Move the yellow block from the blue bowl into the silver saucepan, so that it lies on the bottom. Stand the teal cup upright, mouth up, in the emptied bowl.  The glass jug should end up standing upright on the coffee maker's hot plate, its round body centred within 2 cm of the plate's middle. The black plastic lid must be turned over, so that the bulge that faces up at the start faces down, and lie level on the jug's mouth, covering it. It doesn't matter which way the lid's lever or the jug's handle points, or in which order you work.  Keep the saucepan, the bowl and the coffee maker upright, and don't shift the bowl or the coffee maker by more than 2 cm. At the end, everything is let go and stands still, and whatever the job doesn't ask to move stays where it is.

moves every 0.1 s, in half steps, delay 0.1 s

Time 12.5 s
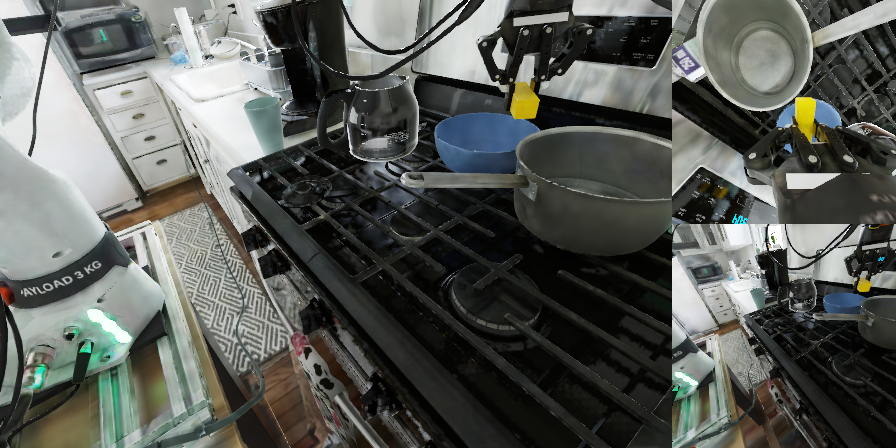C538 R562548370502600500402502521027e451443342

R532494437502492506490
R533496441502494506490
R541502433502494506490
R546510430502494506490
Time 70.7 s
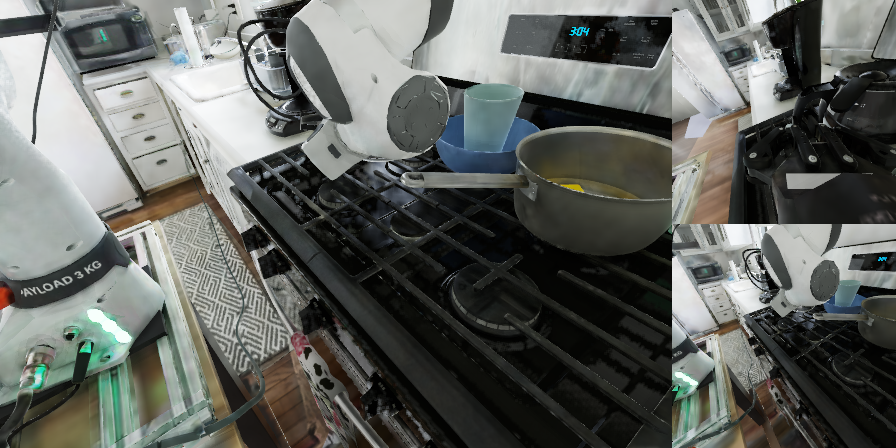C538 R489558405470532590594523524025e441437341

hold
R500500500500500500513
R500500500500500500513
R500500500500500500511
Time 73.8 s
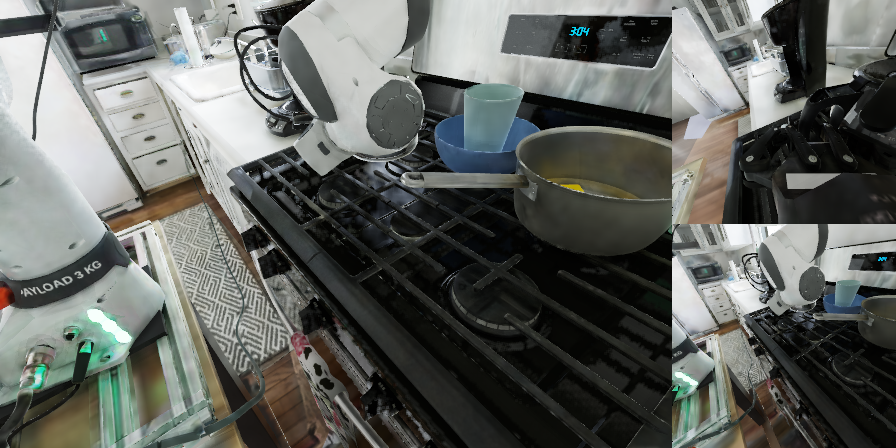C538 R484560414469532589594523524038e440438345

R500494500
R502494499
hold
hold
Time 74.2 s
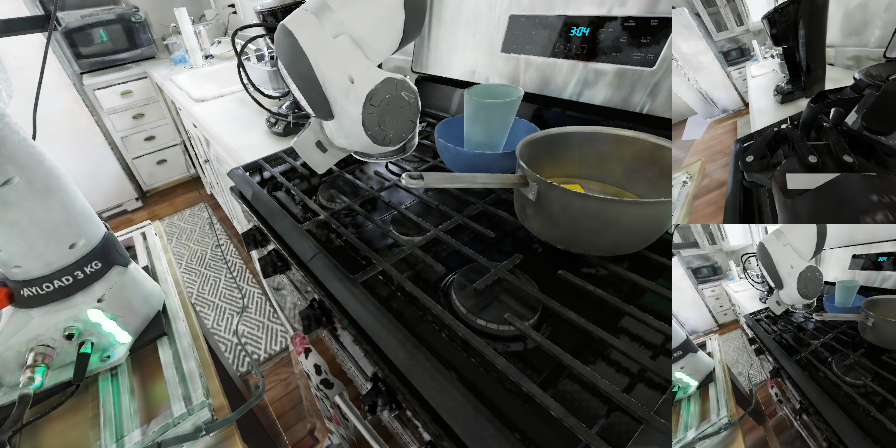C538 R484559414470532590595523523038e439437344

hold
hold
hold
hold
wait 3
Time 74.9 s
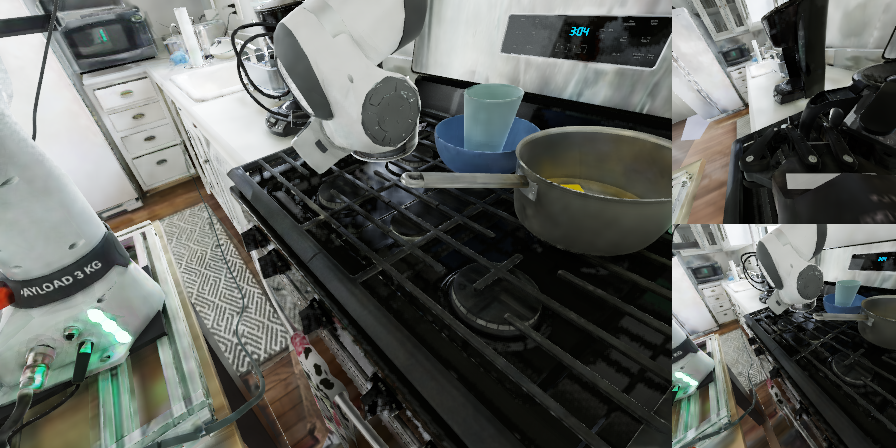C538 R484559414470532590595523523038e439437344

hold
R500502500498500501462
R500502500498500501462
R500502500498500501465
R500502500498500501474
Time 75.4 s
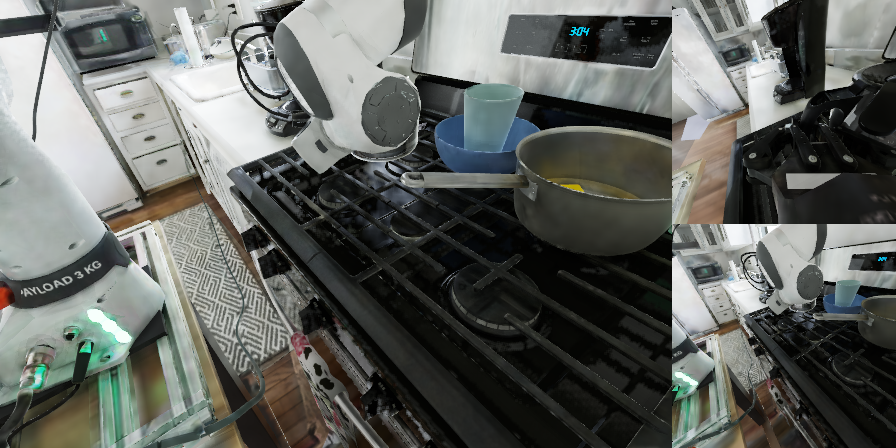C538 R484559414471533590595523523019e439437344

R500500500500500500481
R502500499500500500482
R502500499500500500482
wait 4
R500482500
R498462501
R481450511
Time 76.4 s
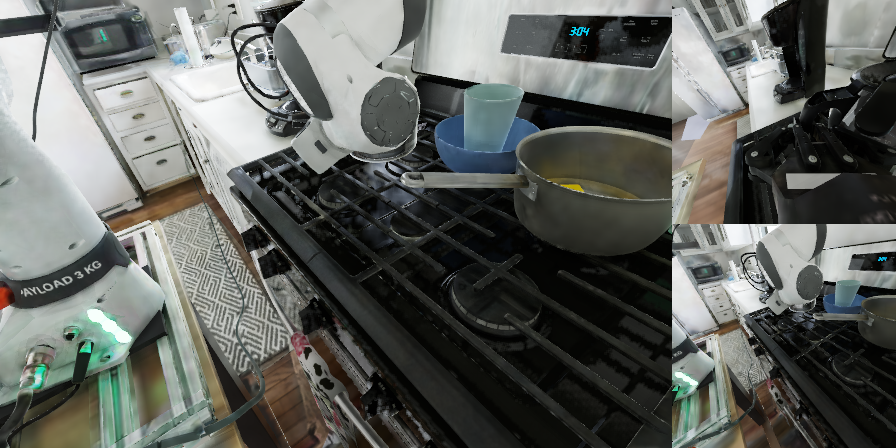C538 R484559414471533590595523523018e439437344

R463438520
R434440535
R414446547
R415456549
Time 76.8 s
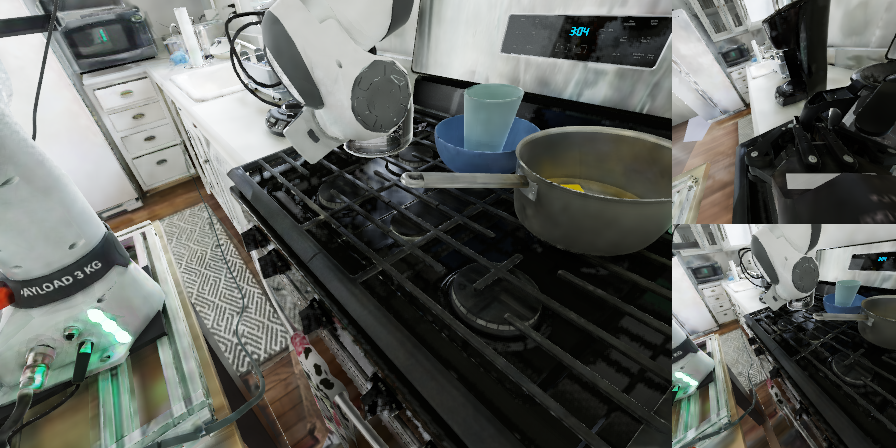C538 R479556416470534589594525522018e434434341

R411462551
R411464551
R422466546505502497490
R419464548505502497490
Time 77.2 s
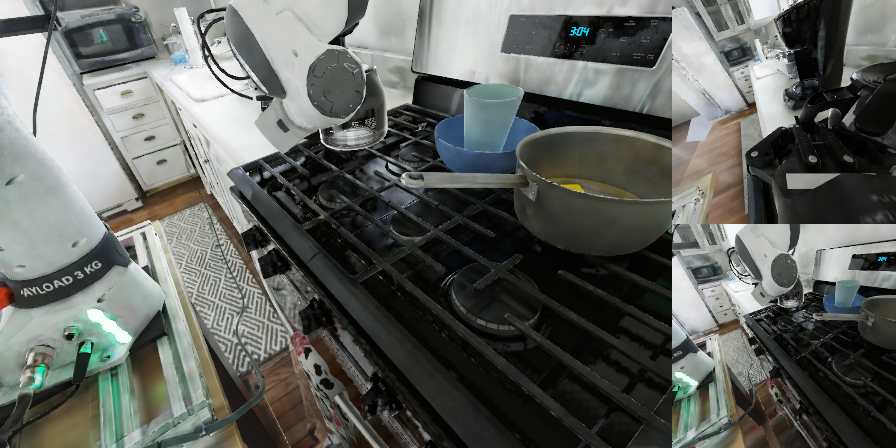C538 R469555422469534589594525523018e427432340

R417464549507502495490
R424464545505502494490
R421464547505502494490
R417464549507502493490
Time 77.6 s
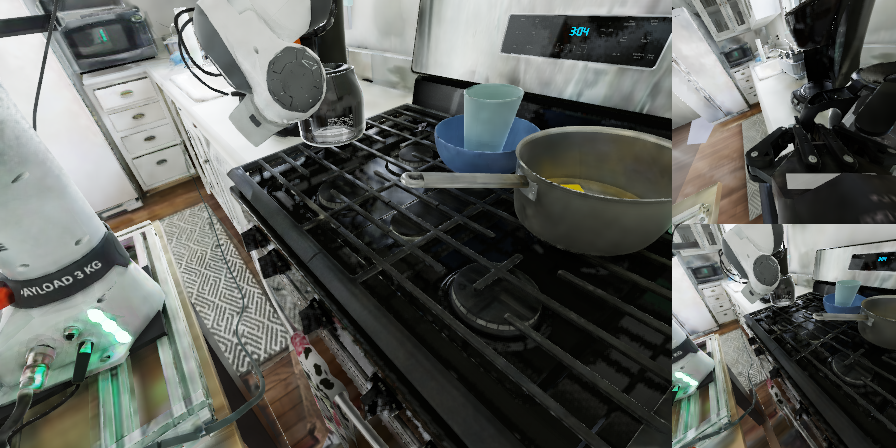C538 R458554429470534589594526522018e421430339

R424464545507500493490
R421466547507500493490
R421468552507500493490
R429470549509500492490
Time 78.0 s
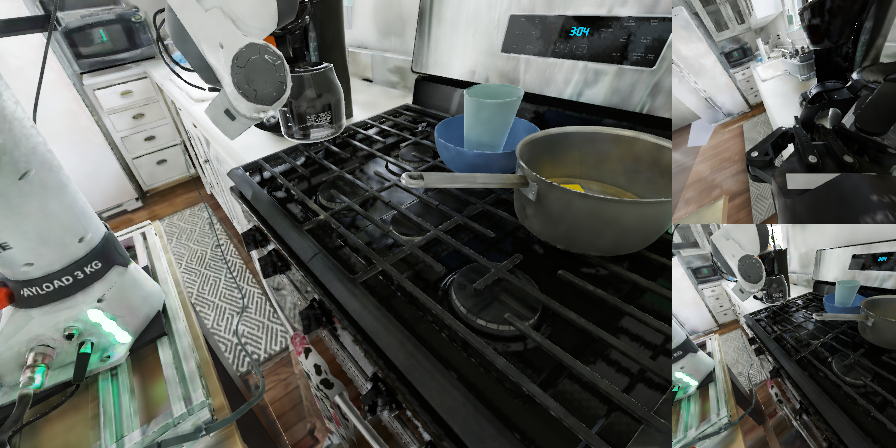C538 R447553436470534589594527521018e416429338

R426472555508498490490
R427476560508498490490
R440476551508500490490
R440480558509498492490
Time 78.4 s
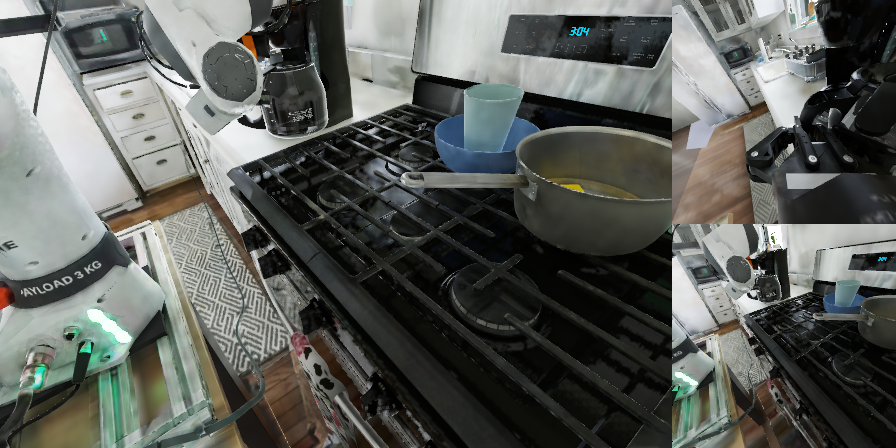C538 R436552443471534589594527521018e413429339

R443484566509500492490
R457484558509500492490
R457494571506498491490
R456502581506498491490
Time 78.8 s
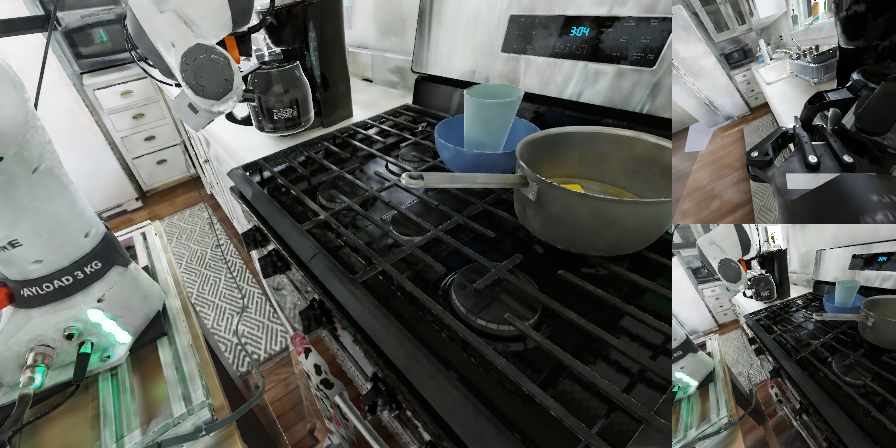C538 R427552450472534590594526520018e411429341

R468502573506498491490
R465506580505498494490
R468508580505498494490
R473506574504498492490
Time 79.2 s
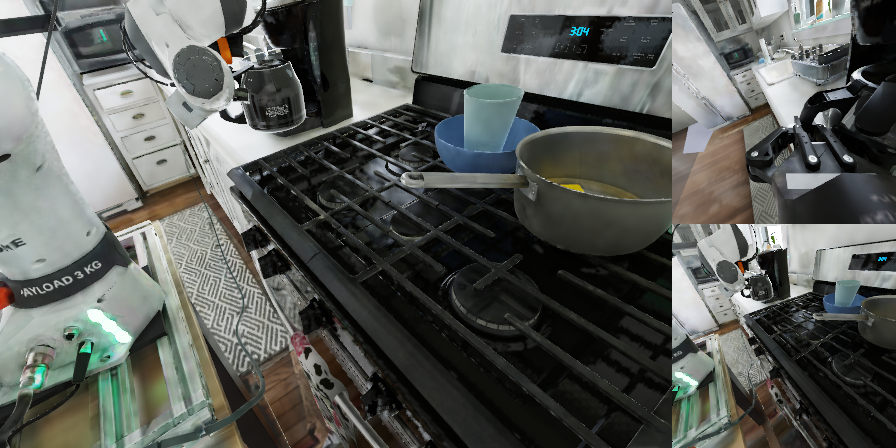C538 R422553458472533590594526520018e412430346

R474504571506498491490
R478502566506498491490
R480498560506498491490
R487496548504498492490
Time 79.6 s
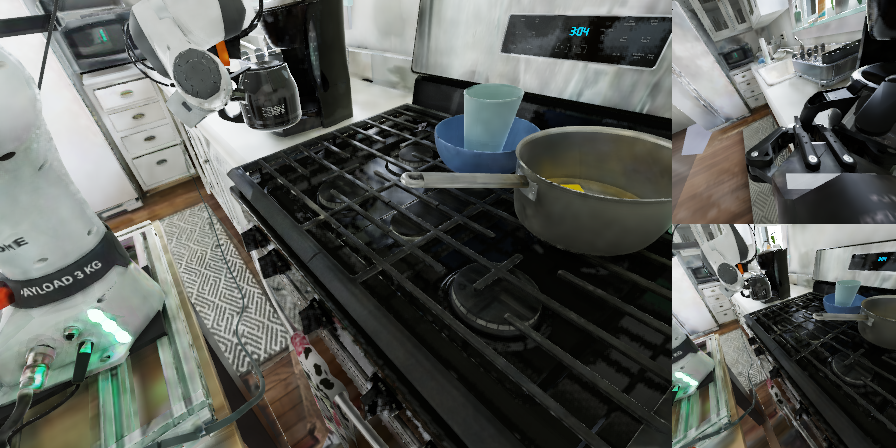C538 R419555464472533590595526520018e414431351

R488496542505498494490
R488496540505498494490
R487496538505498494490
R486498539503498493490
